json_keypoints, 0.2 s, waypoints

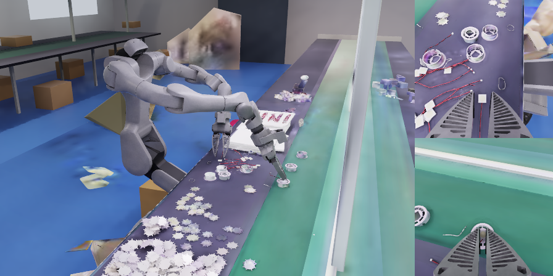R 721 -31 44, 48 12 -87, 24 -97 0, 12. L 370 133 34, 9 -48 -87, -98 -21 1, 34. Camera 967 -1663 813, -33 88 -34, 94 35 0
{"right": {"points": [664.3, -44.5, 148.5, 717.6, -15.1, 43.8, 725.3, -46.0, 43.9]}, "left": {"points": [359.3, 189.8, 138.6, 343.7, 127.0, 33.9, 396.8, 138.3, 33.3]}}

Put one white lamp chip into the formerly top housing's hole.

{"right": {"points": [664.0, -45.0, 146.9, 717.7, -17.4, 42.3, 724.6, -45.0, 42.4]}, "left": {"points": [359.0, 190.5, 137.3, 344.4, 128.3, 32.2, 397.2, 139.5, 32.0]}}
